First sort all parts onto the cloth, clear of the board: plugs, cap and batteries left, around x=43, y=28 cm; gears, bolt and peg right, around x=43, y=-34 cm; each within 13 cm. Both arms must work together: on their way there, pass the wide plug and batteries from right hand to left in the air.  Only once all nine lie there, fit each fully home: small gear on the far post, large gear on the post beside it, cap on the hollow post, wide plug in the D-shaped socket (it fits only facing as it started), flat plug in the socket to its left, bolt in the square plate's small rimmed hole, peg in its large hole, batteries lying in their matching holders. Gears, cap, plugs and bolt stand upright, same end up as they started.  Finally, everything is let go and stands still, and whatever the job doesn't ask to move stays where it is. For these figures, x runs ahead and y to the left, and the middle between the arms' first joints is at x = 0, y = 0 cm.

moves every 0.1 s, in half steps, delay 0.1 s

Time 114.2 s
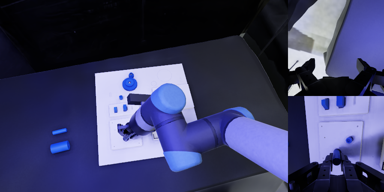C564 R488675298462593495592538513015 L356652246500600499584500554084

R505504497
R505504497
R504504499499500496490
R502506499500500492490
R499504498502500480490
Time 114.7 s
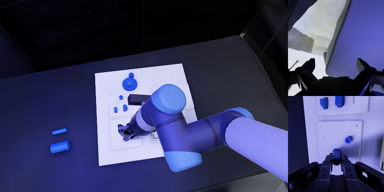C564 R489676298464593495592536513015 L356652246500600499584500554084

R496502499505500470490
R494502498504500464490
R494502498505500468490
R494504498505502468490
R494504498505502468490
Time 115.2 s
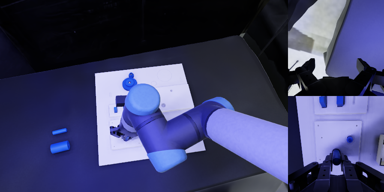C564 R487676298486599499598514514015 L356652246500600499584500554084

R496504499504500472490
R496504499502500480490
R500506500501500490490
R500508500
R502506501
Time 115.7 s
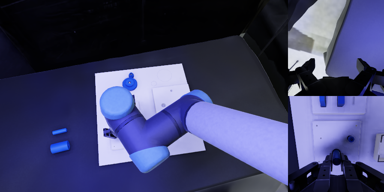C564 R486677298500600500599500514015 L356652246500600499584500554084

R500504500
R502502501
hold
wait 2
R502502501500500500514
R500500500500500500510
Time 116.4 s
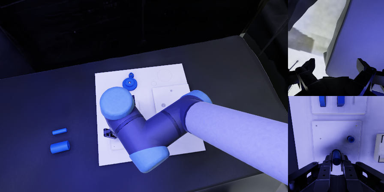C564 R486677298500600500599500514015 L356652246500600499584500554084

R500500500500500500510
hold
R500488500
R500478500
R500452500
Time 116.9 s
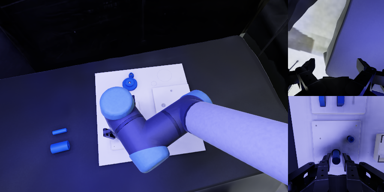C564 R486676298500600500599500514025 L356652246500600499584500554084

R500434500
R484436504500510500500
R469452505500520500500
R430476511502546501500
R405488512501564502500
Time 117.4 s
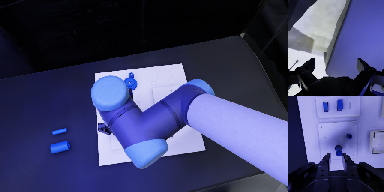C564 R482665298501600500600499502025 L356652246500600499584500554084

R368498515501586502500
R356498516499596502500
R343504516500604500500
R345510517498604499500
R347530515500600500500
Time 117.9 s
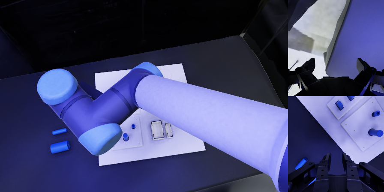C564 R453666302500600501580500440025 L356652246500600499584500554084

R352546515500598500500
R380556510500580500500
R405552510499562502500
R449534504499532502500
R471518500500518500500
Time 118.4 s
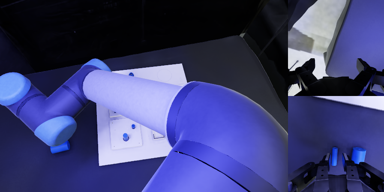C564 R426675305500600500529500404025 L356652246500600499584500554084

R492502498
R494500498
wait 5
R496508499
R496516499
R496530499
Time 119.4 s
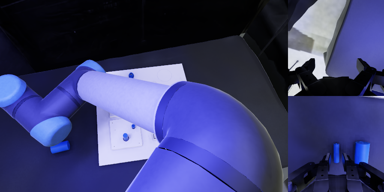C564 R424678305501600500524500403025 L356652246500600499584500554084

R500536500
R501534498
R502522499
R502512499
R502506499
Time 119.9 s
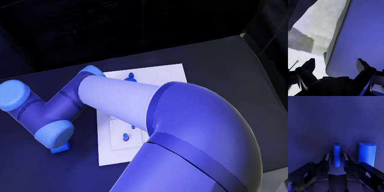C564 R423683305500600501524501403025 L356652246500600499584500554084

R502504499
R502502499
R502502499
R502502499
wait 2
R502500501500500500475
R500500500500500500475
R500500500500500500476
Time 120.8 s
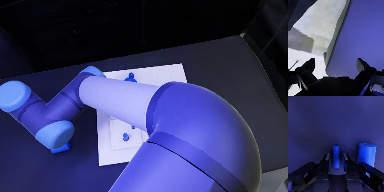C564 R424684305501600500524500403013 L356652246500600500584500554084

R500498500500500500487
R502488501500498500487
R502476501500496500487
R523444500499488502490
R541418502499482502490
R584404504501466502490
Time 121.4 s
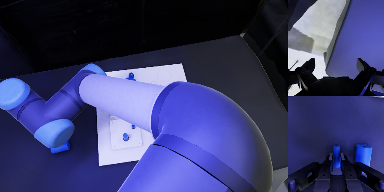C564 R427677304500600500530499405013 L356652246500600500584500554084

R612408504502454501490
R641432504502442501490
R649452504500438500490
R655478504502436501490
R655486504502436501490
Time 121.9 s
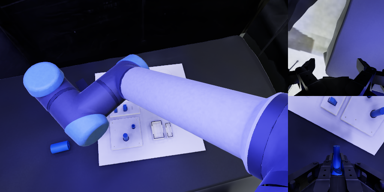C564 R457664305501600499567499426013 L356652246500600500584500554084

R653492504502438501490
R653492504500438500490
R655494504501436502490
R655498504501436502490
R655514504501436502490
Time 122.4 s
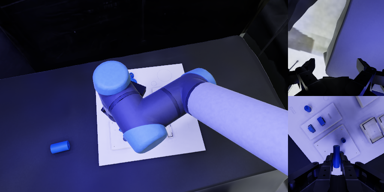C564 R492664305500600500594500467013 L356652246500600500584500554084

R654532502502436501490
R641552502502442501490
R629562503502448501490
R589550503502464501490
R562534504502474501490
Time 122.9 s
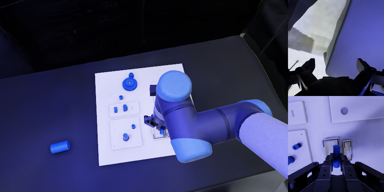C564 R520674305500600500600500506013 L356652246500600500584500554084

R524512503500490500490
R512506501
hold
hold
hold
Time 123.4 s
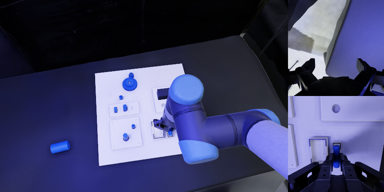C564 R525677306499600500599501514013 L356652246500600500584500554084

R499502502
R499506502
R499508502502500499490
R502510501502502499490
R500510500
R500510500
R500508500
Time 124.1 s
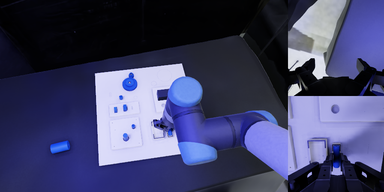C564 R525679306500600501599500513013 L356652246500600500584500554084

R501508498
R501506498
hold
hold
hold
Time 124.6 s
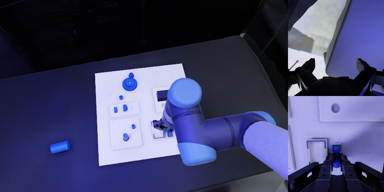C564 R525680306500600501599500513013 L356652246500600500584500554084

R500500500500500500514
R500500500500500500507
R500500500500500500507
hold
R500488500
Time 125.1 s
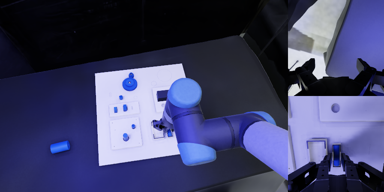C564 R525680306500600501599500513021 L356652246500600500584500554084

R500476500
R486448498500506500500
R471428498500512500500
R433424493502528501527
R405436489502540501527
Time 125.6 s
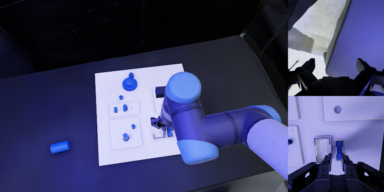C564 R521670305500600500600500506021 L356652246500600500584500554084

R370464482502554501526
R356480480500560500513
R344496477500566500500
R344496477500566500500
R345498475500566500500
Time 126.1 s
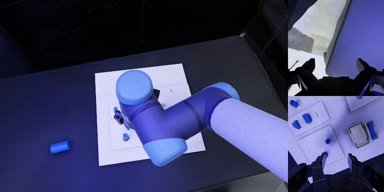C564 R489665300500600500592500460047 L356652246500600500584500554084

R346498477500564500500
R346498477502566501500
R344498477502566501500
R345504475500566500500
R345510475499564502500
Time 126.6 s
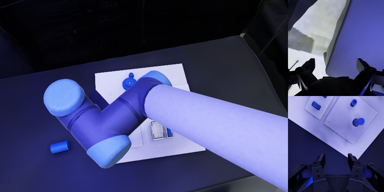C564 R455665294501600501560500420047 L356652246500600500584500554084

R359530477499560502500
R371544479500554500500
R406546485500538500500
R433534488500526500500
R470516495500512500500
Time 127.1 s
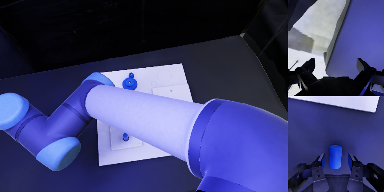C564 R431673290500600500528500404047 L356652246500600500584500554084

R486506498
hold
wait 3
R496506501
R494514500
R496528501
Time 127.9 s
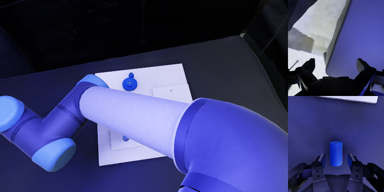C564 R428675290501600500524500403047 L356652246500600499584500554084

R498538501
R500536500
R500526500
R501512498
R501508498
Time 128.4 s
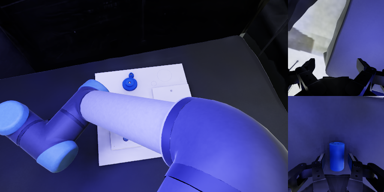C564 R427681290500600500524500403047 L356652246500600500584500554084

R502504499
R502504499
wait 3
R500500500500500500460
R500500500500500500460
R500500500500500500460
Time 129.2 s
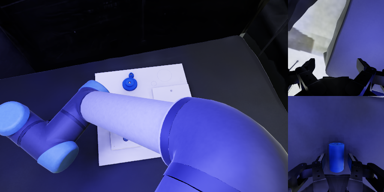C564 R427681290501600500524500403031 L356652246500600499584500554084

R500500500500500500469
R502488501500500500469
R502476501500498500469
R522446504500488500490
R541420510499478502490
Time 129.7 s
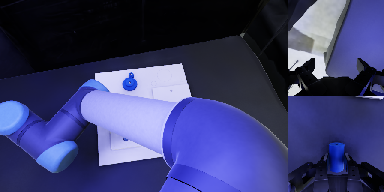C564 R429679290501600500526500403031 L356652246500600499584500554084

R582404518501460502490
R610406522501448502490
R638430526502434501490
R648452529500430500490
R652478530500426500490
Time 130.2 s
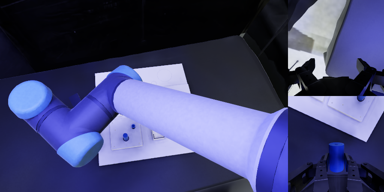C564 R450663294501600500558499419031 L356652246500600499584500554084

R652486530501426502490
R652492528501426502490
R652492528501428502490
R652506528502428501490
R652518530502428501490
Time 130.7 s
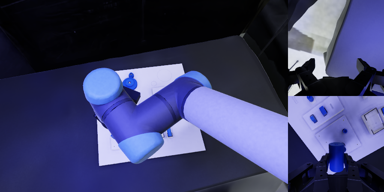C564 R488662300500600500595500469031 L356652246500600499584500554084

R640540527502432501490
R628552525502438501490
R592548519502454501490
R566534515500468500490
R529514508500486500490
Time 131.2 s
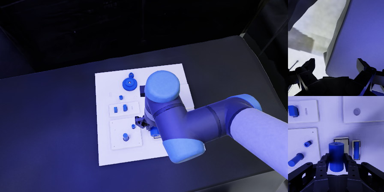C564 R513672305500600500599500512031 L356652246500600499584500554084

R513506504
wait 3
R500502500
R499504498500504500490
R499508498
R499510498
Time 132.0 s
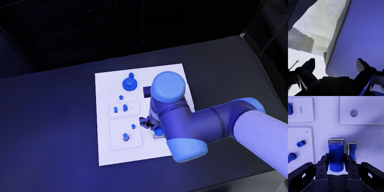C564 R515674305500600500599500513031 L356652246500600499584500554084

R500512500
R500510500
R500510500
R500512500
R500514500
